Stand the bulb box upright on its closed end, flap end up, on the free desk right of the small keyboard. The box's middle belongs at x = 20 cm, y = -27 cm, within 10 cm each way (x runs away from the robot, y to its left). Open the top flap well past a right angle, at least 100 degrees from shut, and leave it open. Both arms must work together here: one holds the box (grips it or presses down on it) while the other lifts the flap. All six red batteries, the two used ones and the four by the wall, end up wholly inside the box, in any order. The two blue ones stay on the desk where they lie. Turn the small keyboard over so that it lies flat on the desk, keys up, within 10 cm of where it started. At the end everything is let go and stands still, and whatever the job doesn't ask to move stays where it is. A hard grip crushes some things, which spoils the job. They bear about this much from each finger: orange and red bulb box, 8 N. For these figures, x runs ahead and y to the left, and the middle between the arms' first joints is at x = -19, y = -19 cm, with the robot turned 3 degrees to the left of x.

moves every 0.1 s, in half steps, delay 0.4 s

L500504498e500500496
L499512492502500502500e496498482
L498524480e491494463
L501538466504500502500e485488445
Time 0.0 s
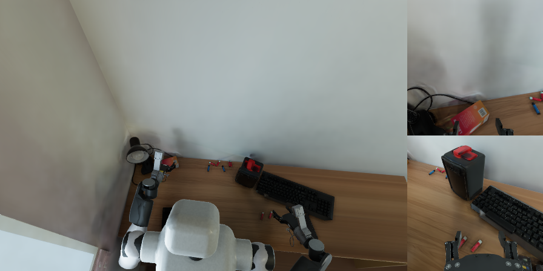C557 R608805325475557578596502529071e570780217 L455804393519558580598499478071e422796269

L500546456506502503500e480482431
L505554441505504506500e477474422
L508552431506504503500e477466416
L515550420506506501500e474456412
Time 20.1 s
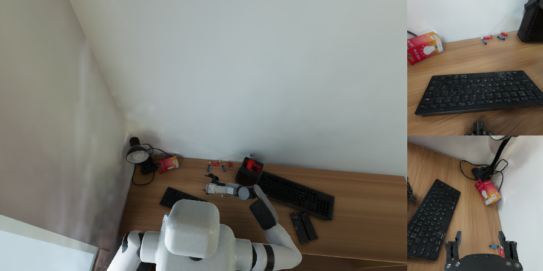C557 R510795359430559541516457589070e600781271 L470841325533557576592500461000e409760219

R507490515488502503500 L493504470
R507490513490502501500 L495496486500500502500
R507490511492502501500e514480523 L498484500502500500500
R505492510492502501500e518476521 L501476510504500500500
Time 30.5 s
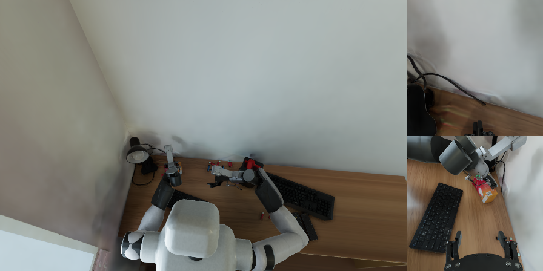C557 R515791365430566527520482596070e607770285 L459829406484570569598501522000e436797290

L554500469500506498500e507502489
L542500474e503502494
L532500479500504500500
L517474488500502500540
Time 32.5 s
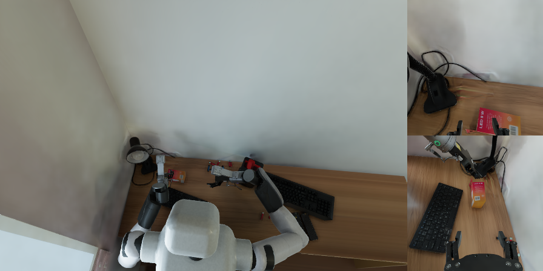C557 R515791365430566527520482596070e607770285 L450812381495571570600500507058e420795270

L482496496
L486498495502502500500
L486498495e465480493
L486498495
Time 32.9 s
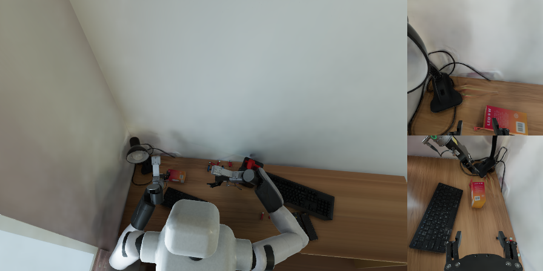C557 R515791365430566527520482596070e607770285 L445811380496571570600500506058e412792268

L492498497
hold
hold
hold
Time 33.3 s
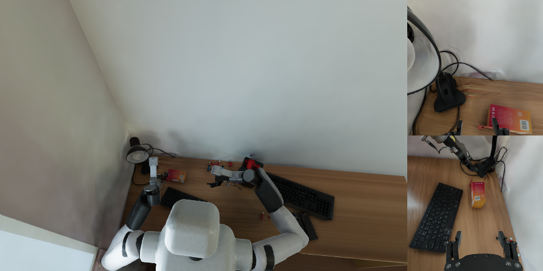C557 R515791365430566527520482596070e607770285 L443811379496570571600500505058e406789267

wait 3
R494502505498500502500e496502504
R475510512495500506500e485508517
R448520525489500511500e469514539
R422530531483498515500e455518558
R399540535479496514500e440514573
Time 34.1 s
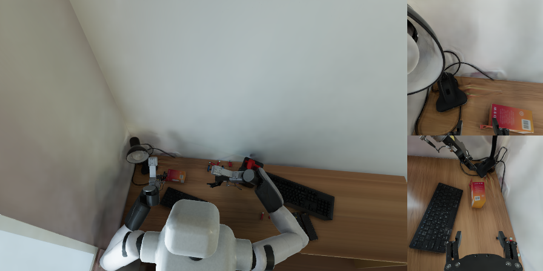C557 R515791365430566527520483596070e605771287 L442811379496570571600500505058e405788267

R381548534477494510500e427508587
R368554529478492504500e416496594
R366560526482492496500e410484594
R371562521485492489500e406472592
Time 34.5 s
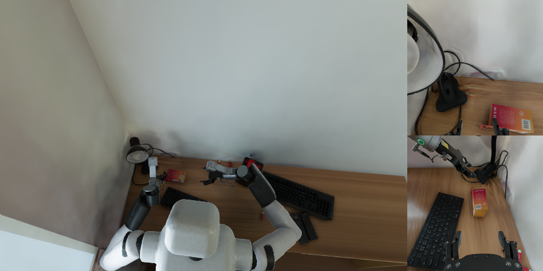C557 R501798371424562519521496598070e598773296 L442811379496570571600500505058e405788267

R387562520490492483500e405460584
R412558524498494476500e408454572
R434550528504496476500e417452557
R452538530506498477500e430454544
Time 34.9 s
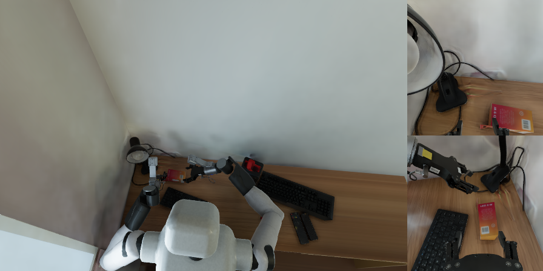C557 R475811377424565506517511598070e581770314 L442811379496570571600500505058e405788267

R472526528506500481500e444462531
R484510519505500490500e467476517
R493504507e487490507
hold
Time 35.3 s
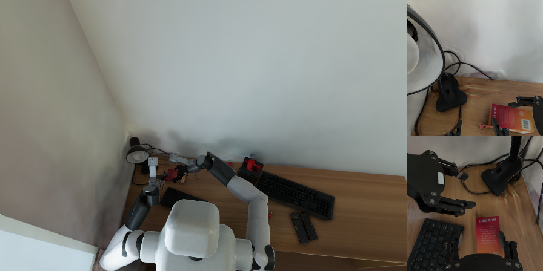C557 R461822382435576504517508598070e566763326 L442811379496570571600500505058e405788267

hold
hold
hold
hold
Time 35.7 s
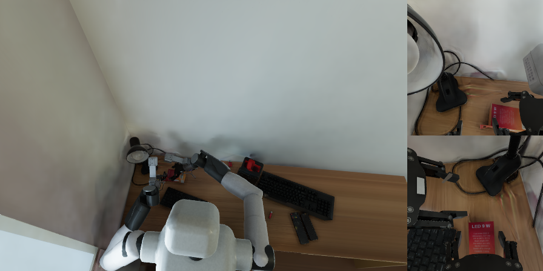C557 R459824384439579506517505598070e560759329 L442811379496570571600500505058e405788267

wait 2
R500512500500500500495
R502524500500500500495
R502532498
R502532498
R502530496
R502532496
R500534496
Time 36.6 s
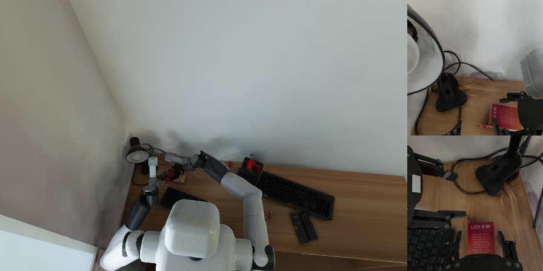C557 R459827385439579507517505598066e559760328 L442811379496570571600500505058e405788267

R500524496
R502512496500502498495
R502504498500502498495
R500502496498500500495
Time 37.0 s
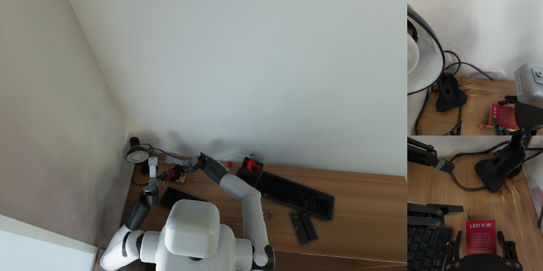C557 R459832385439579507517505598066e558761328 L442811379496570571600500505058e405788267

R502502498500500500495
R500502498500500500495
R500502498500500500495
R502502500500500500495
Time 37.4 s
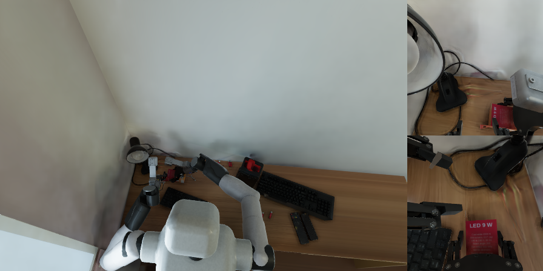C557 R459833385439579507518505598061e557762327 L442811379496570571600500505058e405788267

hold
hold
hold
hold
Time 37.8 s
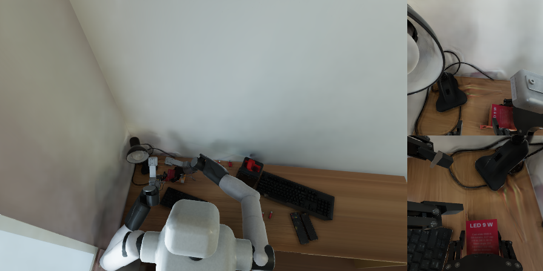C557 R459833384439579507518505598054e557762327 L442811379496570571600500505058e405788267

hold
R512500497497498494500
R524500494497496488500
R530498497499496486500
R530496497501494486500
R520498498501496490500
R520496498499496488500
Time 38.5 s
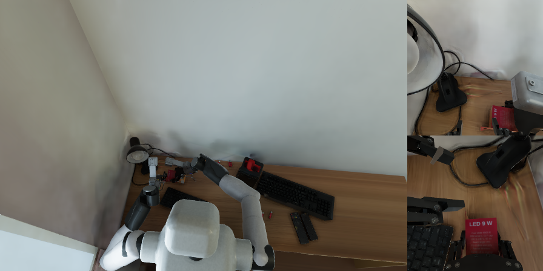C557 R461834383442582505517506598053e558761328 L442811379496570571600500505058e405788267

R526498496499496486500
R528496500501496486500
R528498496499494486500
R522498498499496488500
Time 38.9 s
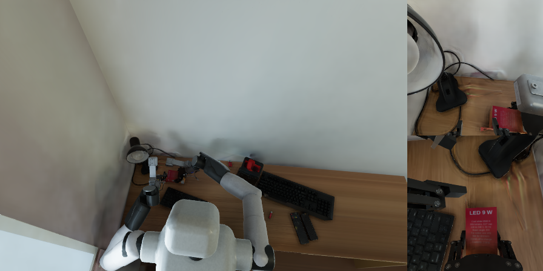C557 R467834382450586502514506599053e559758329 L442811379496570571600500505058e405788267

R520496500501496488500
R524496496501496486500
R526496494501494486500
R528496496501494486500
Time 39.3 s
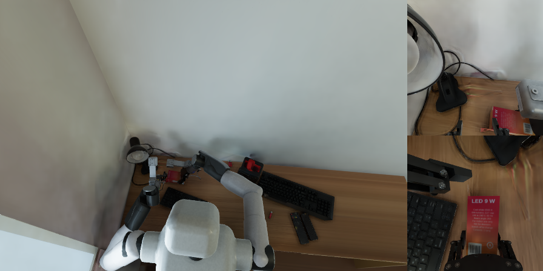C557 R472834381458591500512506599053e559755331 L442811379496570571600500505058e405788267

R522498500501496490500
R520496498499496490500
R526498496499496486500
R528498498501496484500
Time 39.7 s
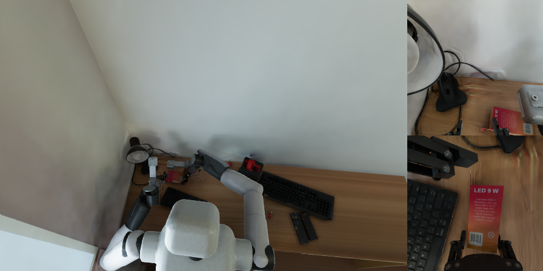C557 R477834379467594498509505599053e559752332 L442811379496570571600500505058e405788267

R528496496501494484500
R518496496501496490500
R518496498501496490500
R526498496501494486500
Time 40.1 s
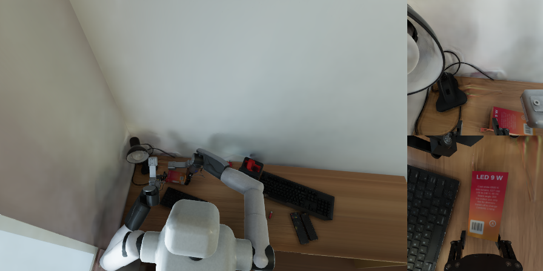C557 R483834378475597496507506600053e559749333 L442811379496570571600500505058e405788267

R528496498501494484500
R526496496501494486500
R518496498501496490500
R520498498501496490500
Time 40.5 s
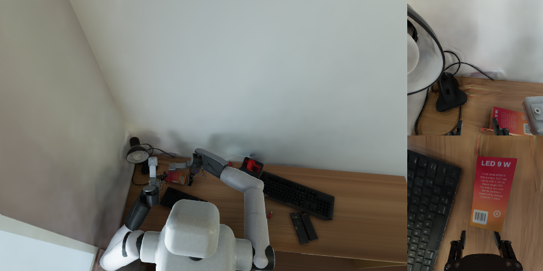C557 R488834377484599495505506600053e559746334 L442811379496570571600500505058e405788267

R526498496501496486500
R528498494501494484500
R526496496503494484500
R518496498501496490500
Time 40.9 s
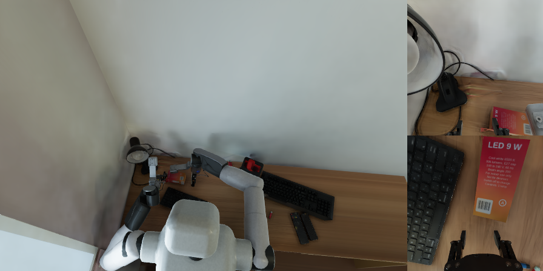C557 R492834376493600495502506600053e558743334 L442811379496570571600500505058e405788267

R518496496501496490500
R526496498501496486500
R528496496501494486500
R528496498503494486500
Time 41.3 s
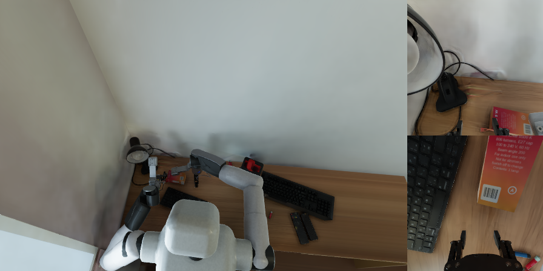C557 R498834375502600494500506600053e557740335 L442811379496570571600500505058e405788267

R520498496501496488500e488474503
R506498499501498494495e488480503
R503496508504498498495
R500496504502500500495
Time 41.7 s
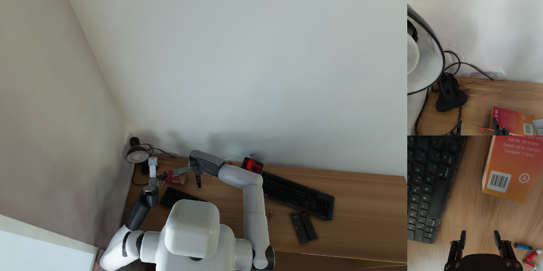C557 R504834374512599495497506600053e556738335 L442811379496570571600500505058e405788267

hold
R500498502
R500498504
hold
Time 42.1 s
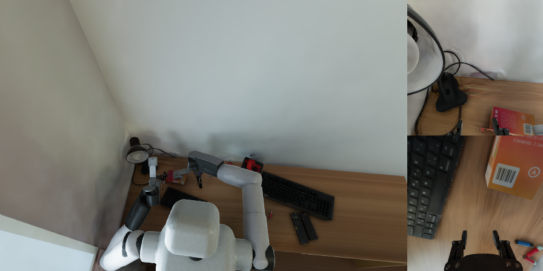C557 R504834373515599495496505600048e555736336 L442811379496570571600500505058e405788267

hold
R505480490
R510460479
R514438471
R515428465
R508452479e522456498
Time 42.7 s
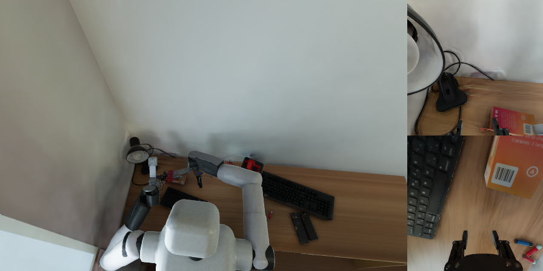C557 R505833372515599495497505600046e557734336 L442811379496570571600500505058e405788267

R502482496e504476500
R504498504
hold
hold
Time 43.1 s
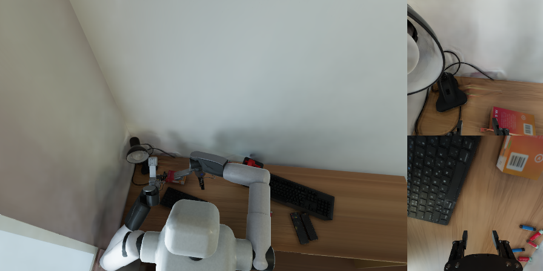C557 R507822366514599495497506600046e562727336 L442811379496570571600500505058e405788267

R488498505500500504520
R477494508501502510520
R469492509501504512513
R470494507499506512500
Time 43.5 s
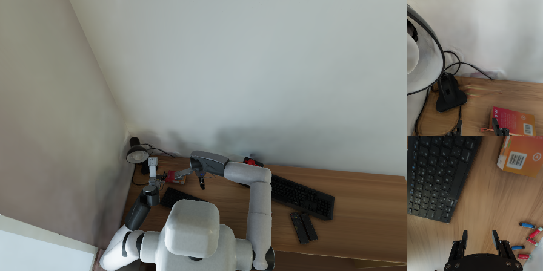C557 R508821367515599495497505600046e563725336 L442811379496570571600500505058e405788267

R473496508499506512500
R473496508499504512500e498498500
R476496506499504510500e496494500
R481494512503504508500
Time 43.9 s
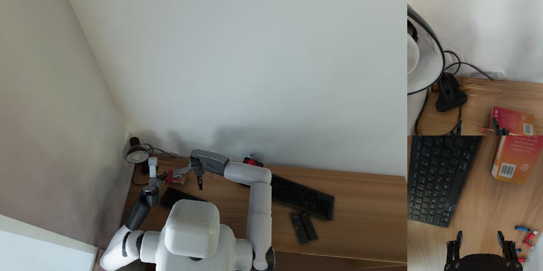C557 R502820369508600496499504600066e563726336 L442811379496570571600500505058e405788267

R475494510503504510500
R470494507499506512500
R470496507499506512500
R473496508501506512500
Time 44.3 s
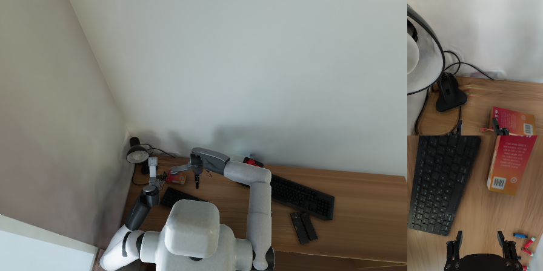C557 R497819370500600497501503600066e563727336 L442811379496570571600500505058e405788267

R472496506499504512500
R478498506499504510500e498500500
R477500508499506510500e496500500
R477502510501504510500
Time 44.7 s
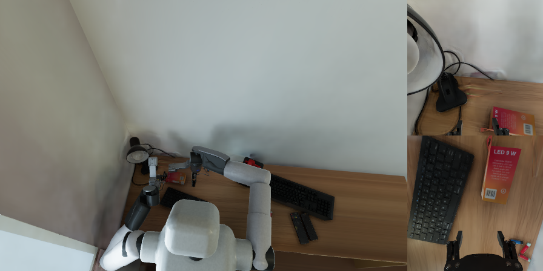C557 R491817372492600498504502600066e563729336 L442811379496570571600500505058e405788267

R473502510501504512500
R470504507499504512500
R470502507499506512500
R468502507501506512500
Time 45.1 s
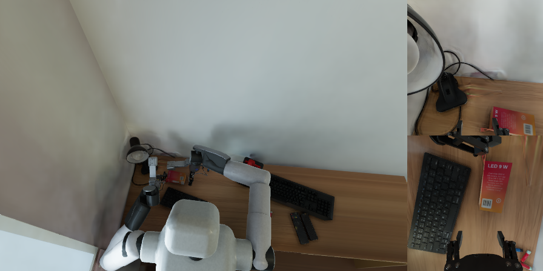C557 R487817374485599499507503600066e563730336 L442811379496570571600500505058e405788267

R476504502499504508500
R476506502499502508500e494506501
R472508506499504512500e494508501
R475512508501504510500
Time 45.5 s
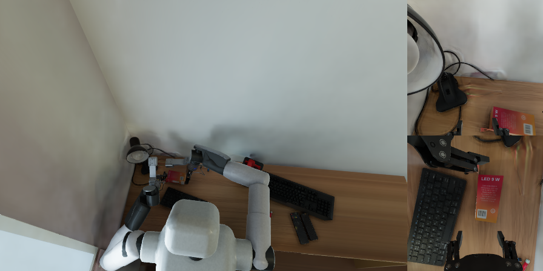C557 R481817376477597500510502599066e562733335 L442811379496570571600500505058e405788267

R477512508501504510500
R470510505499504512500
R472510504499506510500
R474510502499504510500
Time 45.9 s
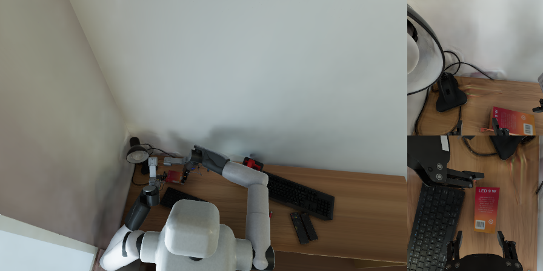C557 R476818378470595501512502599066e561736335 L442811379496570571600500505058e405788267

R484506499499502506500
R488506501498502504500
R482506504499502506500
R482508504499504508500
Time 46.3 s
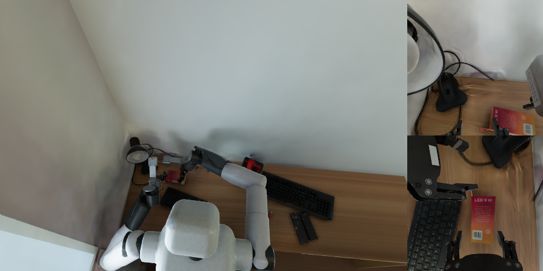C557 R471820379463593503515503599066e560739335 L442811379496570571600500505058e405788267

R484506503501504508500
R486506501499502506500
R488506501498502504500
R488506501498502504500
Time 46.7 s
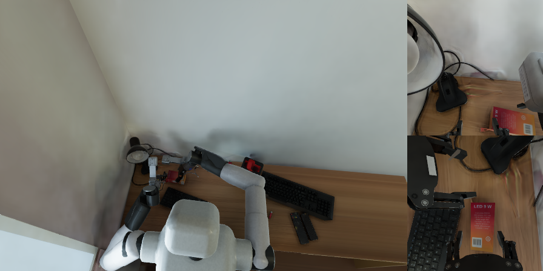C557 R468821381460592503516504599066e559741335 L442811379496570571600500505058e405788267

R486504499499502506500
R490504501
R490504501500502504500
R490504501
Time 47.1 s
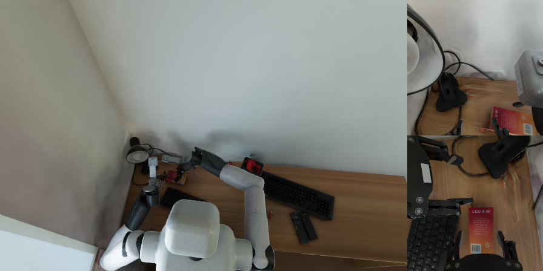C557 R466822381457590504517504598066e559743334 L442811379496570571600500505058e405788267

R490506499498502504500
R488504499
R490504501498502504500
R488504501
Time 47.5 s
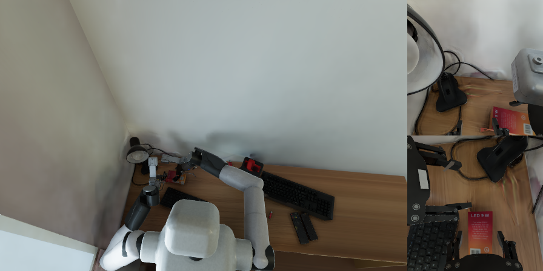C557 R464822382455589505518504598066e558744334 L442811379496570571600500505058e405788267

R490506501500502504500
R490504499501502506500
R492504499
R498504500
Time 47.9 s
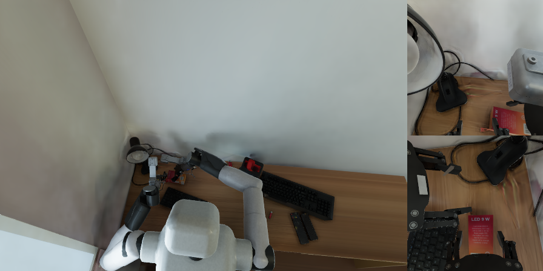C557 R462823383453588505519505598066e557746334 L442811379496570571600500505058e405788267

hold
R498500496
hold
hold
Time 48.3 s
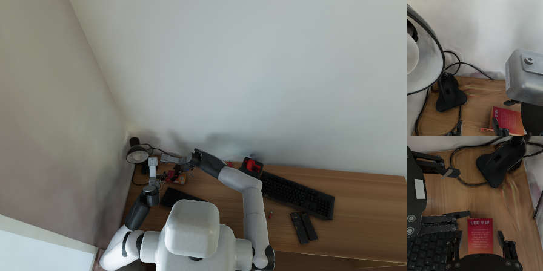C557 R461824383451587506520504598066e557747334 L442811379496570571600500505058e405788267

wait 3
R500510500
R498518500
R500522498
R500522498500502500500
R500520500
R500516498
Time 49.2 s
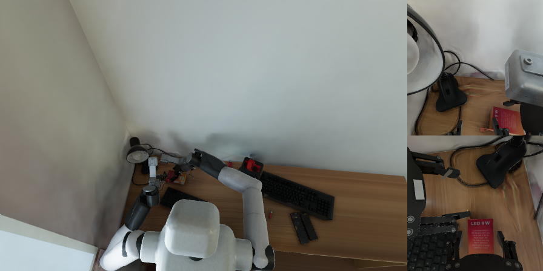C557 R461825383450587506520505598066e557748333 L442811379496570571600500505058e405788267

R500514500
R502514500
R502512500
R502512502
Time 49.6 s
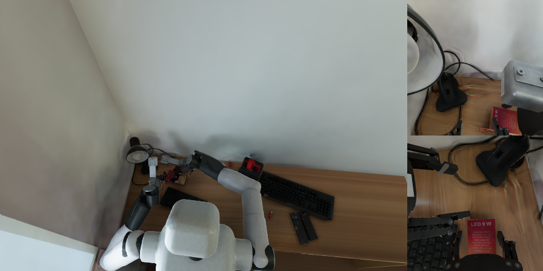C557 R460828382450586506521506598066e556750333 L442811379496570571600500505058e405788267

R500512502
R500512500
R500512500
R502512500
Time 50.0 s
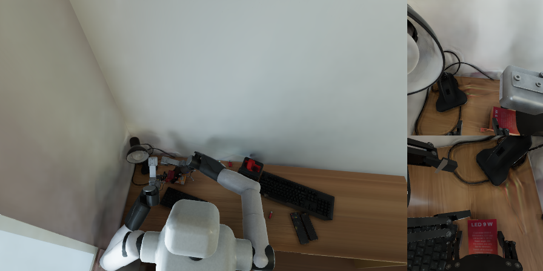C557 R460830382450586506521505598066e556751332 L442811379496570571600500505058e405788267

R502512500
R502512500
R502512500
R502512500
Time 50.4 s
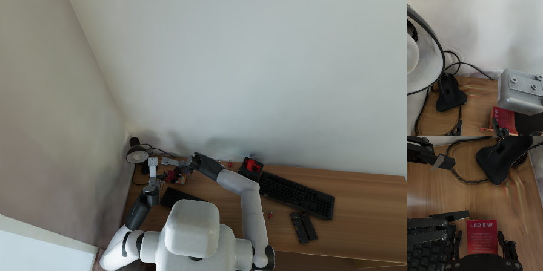C557 R460832382450586506521505598066e555751332 L442811379496570571600500505058e405788267

R502512500
R500508500
R500504500500500498495
R500502500500500498495
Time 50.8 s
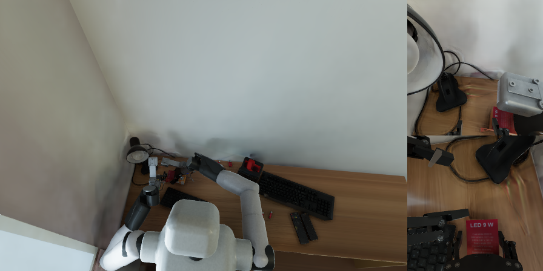C557 R460834382450586506521505598066e555752332 L442811379496570571600500505058e405788267

R502502502500500500495e502508496
R502502502500500500495e502508496
R502502500500502500495
R502500502500500500495
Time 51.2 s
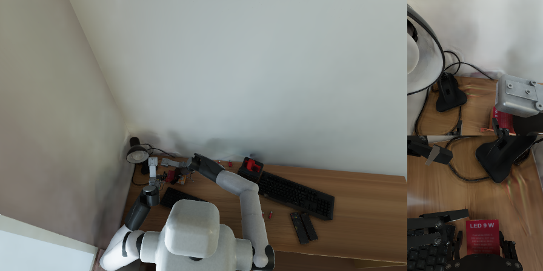C557 R460835382450587506521505598063e554753332 L442811379496570571600500505058e405788267

R502500502500500500495
R502500504502500500495
R500500500502500500495
hold
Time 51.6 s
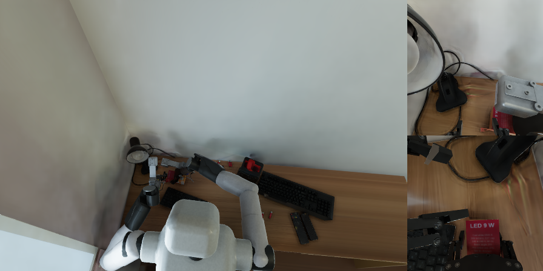C557 R460835382450587506521506598056e554754331 L442811379496570571600500505058e405788267

hold
hold
hold
hold
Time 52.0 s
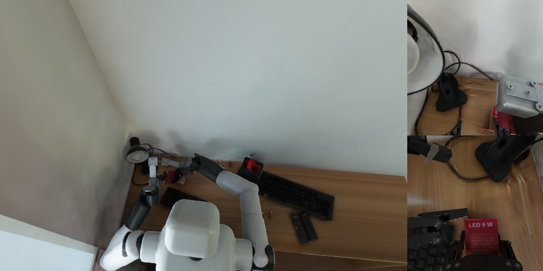C557 R460835382450587507521505598052e554753332 L442811379496570571600500505058e405788267

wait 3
R512500499497498494500
R524500496497496488500
R530500497499494486500
R530500497499494486500
R528498498499496488500
R528498500499496488500
R528498498499494488500
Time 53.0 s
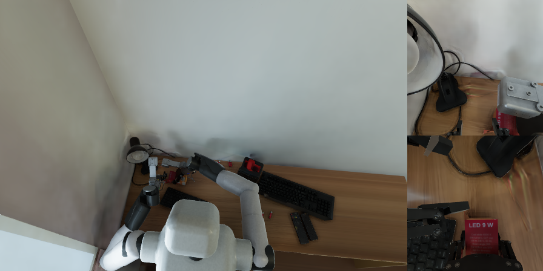C557 R464835381456589504519506598052e555752332 L442811379496570571600500505058e405788267

R530498499501494486500
R530498499499494486500
R526498498499496488500
R526498500501496488500
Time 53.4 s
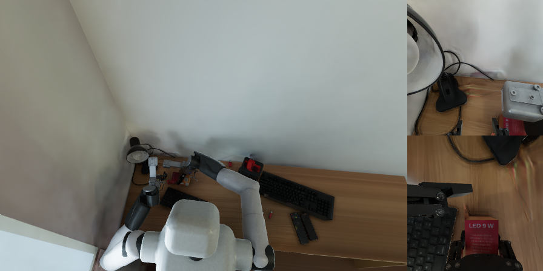C557 R470835380463593501517506598052e555749333 L442811379496570571600500505058e405788267

R528498496499494488500
R530498497499494488500
R530498499501494486500
R526498498501496488500
